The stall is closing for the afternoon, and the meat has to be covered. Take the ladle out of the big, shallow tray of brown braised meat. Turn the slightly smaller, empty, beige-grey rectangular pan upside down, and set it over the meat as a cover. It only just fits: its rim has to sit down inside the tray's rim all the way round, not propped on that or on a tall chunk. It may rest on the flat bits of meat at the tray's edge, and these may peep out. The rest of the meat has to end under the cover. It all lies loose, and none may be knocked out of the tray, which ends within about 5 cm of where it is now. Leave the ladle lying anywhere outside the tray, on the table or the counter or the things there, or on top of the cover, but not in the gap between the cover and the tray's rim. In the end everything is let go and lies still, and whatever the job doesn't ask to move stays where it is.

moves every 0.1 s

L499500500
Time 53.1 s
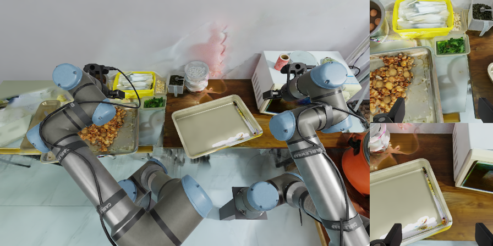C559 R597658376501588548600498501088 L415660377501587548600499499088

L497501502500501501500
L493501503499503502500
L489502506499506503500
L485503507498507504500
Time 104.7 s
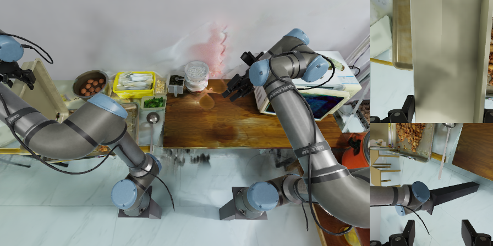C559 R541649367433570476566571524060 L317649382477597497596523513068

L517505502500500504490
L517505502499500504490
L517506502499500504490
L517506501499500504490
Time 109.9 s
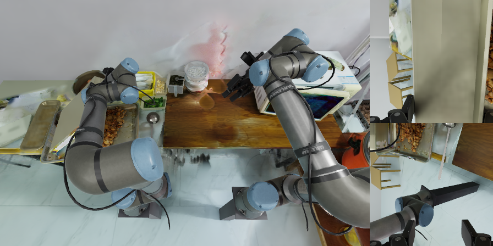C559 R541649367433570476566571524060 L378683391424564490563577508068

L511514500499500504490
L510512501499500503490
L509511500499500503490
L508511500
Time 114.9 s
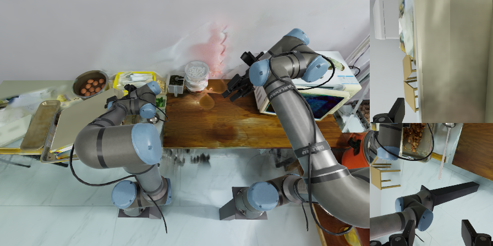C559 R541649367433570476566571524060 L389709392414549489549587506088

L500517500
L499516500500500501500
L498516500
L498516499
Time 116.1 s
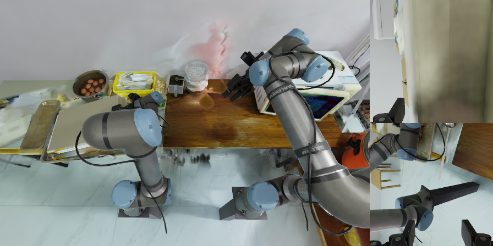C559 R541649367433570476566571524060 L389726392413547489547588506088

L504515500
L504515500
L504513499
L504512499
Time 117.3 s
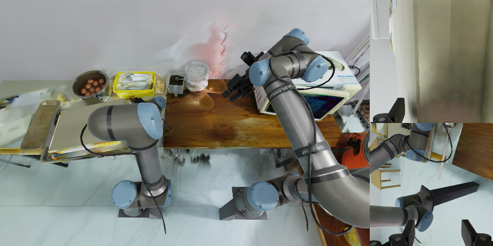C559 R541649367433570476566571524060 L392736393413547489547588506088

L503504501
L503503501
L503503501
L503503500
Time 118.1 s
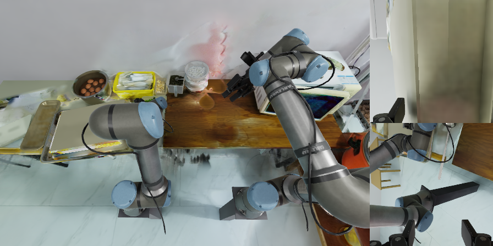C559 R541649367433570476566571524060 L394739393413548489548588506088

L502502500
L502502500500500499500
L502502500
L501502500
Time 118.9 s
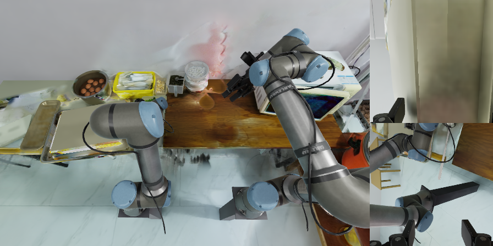C559 R541649367433570476566571524060 L395740393414549488549587506088

hold
hold
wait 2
L506501500501500499500
L512502501501500498500
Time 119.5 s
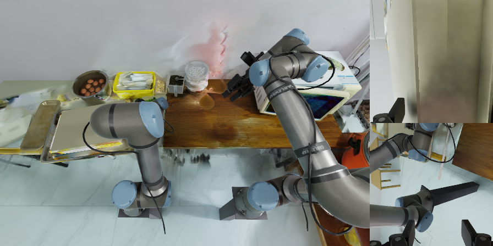C559 R541649367433570476566571524060 L396741393414550489549587506088

L517502501501500497500
L512500502
L508500501500500498500
L505501501500500498500
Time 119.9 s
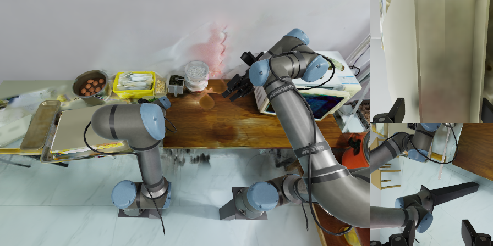C559 R541649367433570476566571524060 L400741394415552489551586507088

L507499500
L507496501
L508493501
L509493501
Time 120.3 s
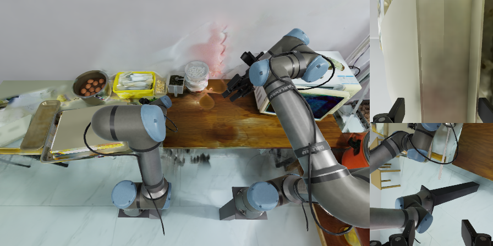C559 R541649367433570476566571524060 L403741394416553489552585506088

L513485501
L516478502
L520467502
L522462502
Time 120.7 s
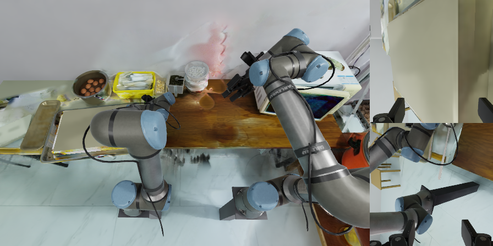C559 R541649367433570476566571524060 L409732395416553489552585506088

L526453502
L528449502
L529447502
L528450502
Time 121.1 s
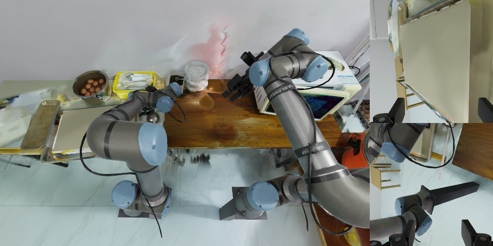C559 R541649367433570476566571524060 L419715396416553489552585506088

L522460502
L517470501
L508485500
L504493500
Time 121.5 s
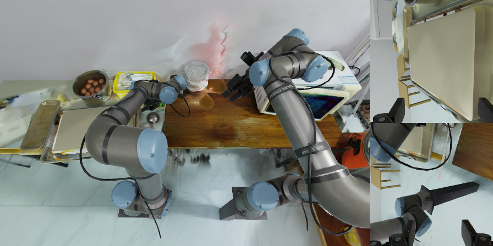C559 R541649367433570476566571524060 L424705397416553489552585507088

hold
hold
hold
hold
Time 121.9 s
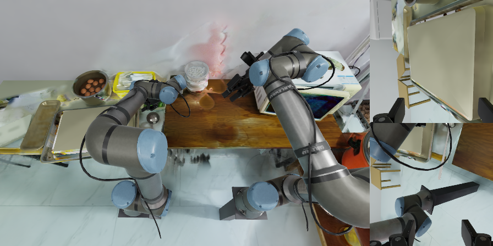C559 R541649367433570476566571524060 L424705397416553489552585507088

hold
hold
hold
hold
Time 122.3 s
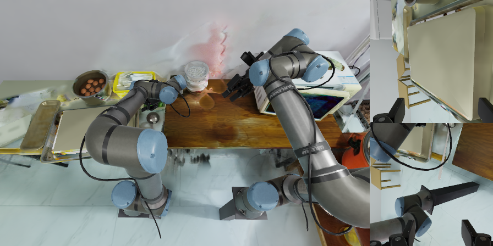C559 R541649367433570476566571524060 L424705397416553489552585507088

hold
hold
hold
hold
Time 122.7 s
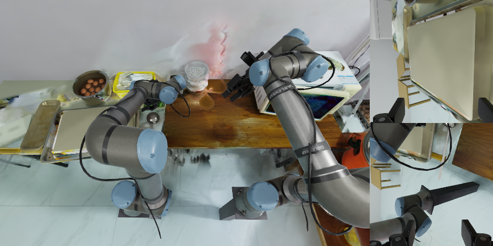C559 R541649367433570476566571524060 L424705397416553489552585507088

done
